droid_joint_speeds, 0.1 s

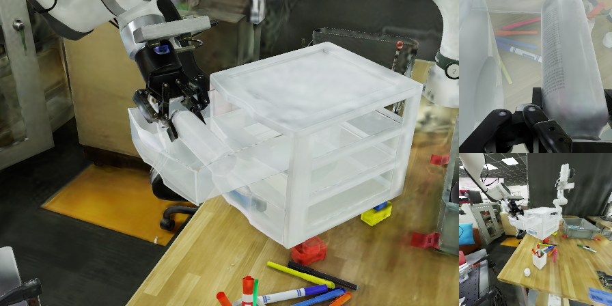R joints 20 24 18 -107 -45 95 -42, 517 173 260, 7 -75 -66, -99 -12 4, 51. Camera 188 -630 760, 39 75 -53, 89 -46 0

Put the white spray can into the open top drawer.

[-0.01, -0.03, -0.01, -0.03, 0.02, 0.04, 0.03, 0.88]
